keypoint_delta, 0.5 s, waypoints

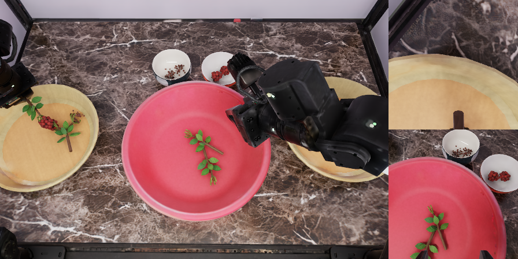R 86 474 275, -43 68 59, 80 -1 60, 44. L -442 616 394, -19 96 22, 73 -1 68, 6. Camera 706, -1 90 44, 100 1 0

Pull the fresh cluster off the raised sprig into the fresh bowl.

R426517505472495451451496484 L658452465541510443558509445
